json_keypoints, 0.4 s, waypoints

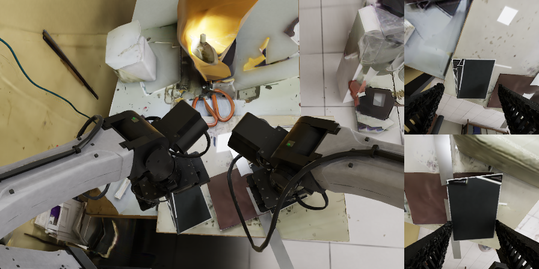R 195 -54 58, 13 3 -99, 40 -92 3, 77. L 190 155 53, 2 0 -100, 43 -90 1, 92. Camera 5 -7 690, 43 16 -89, 6 -99 -15
{"right": {"points": [179.5, -56.7, 176.7, 175.4, -8.9, 56.5, 213.9, -98.1, 59.0]}, "left": {"points": [188.2, 155.2, 172.7, 214.3, 104.6, 53.1, 165.9, 205.7, 52.3]}}

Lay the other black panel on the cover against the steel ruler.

{"right": {"points": [182.0, -57.6, 162.2, 180.6, -12.2, 42.3, 216.4, -95.1, 44.6]}, "left": {"points": [194.1, 155.0, 163.2, 220.4, 104.2, 43.5, 171.3, 206.1, 42.9]}}
